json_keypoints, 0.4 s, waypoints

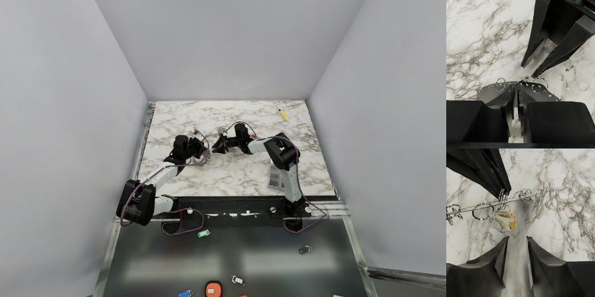R 339 95 63, -6 98 -19, 100 6 -3, 22. L 319 148 113, 69 -59 -42, -65 -76 1, 2. Camera -169 50 952, 50 -1 -87, -1 -100 0
{"right": {"points": [346.3, -22.1, 85.5, 318.1, 94.3, 63.2, 360.1, 96.7, 62.0]}, "left": {"points": [236.6, 218.6, 163.6, 311.6, 139.1, 112.9, 326.0, 155.9, 112.7]}}

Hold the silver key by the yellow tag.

{"right": {"points": [341.9, 5.7, 84.4, 309.1, 120.8, 62.3, 350.3, 124.9, 61.0]}, "left": {"points": [236.8, 218.8, 163.6, 312.4, 139.9, 113.1, 325.4, 155.1, 112.9]}}
